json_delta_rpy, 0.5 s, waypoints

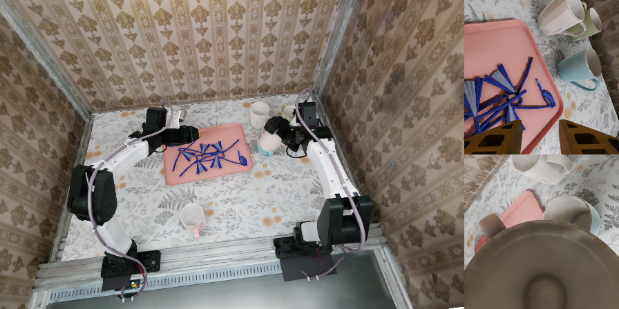R 355 -253 212, 62 31 -72, -32 -74 -59, 80. L 411 45 171, 36 -76 -54, -34 -65 68, 25. Camera -192 -49 961, 54 -4 -84, -10 -100 -2

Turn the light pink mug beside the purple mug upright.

{"right": {"position": {"x": -0.9, "y": -70.1, "z": 29.3}, "rotation": {"roll": -14.2, "pitch": -6.1, "yaw": 2.4}, "grip": 0.42}, "left": {"position": {"x": 4.3, "y": -3.3, "z": -36.9}, "rotation": {"roll": 14.1, "pitch": 7.2, "yaw": 2.7}, "grip": 0.25}}
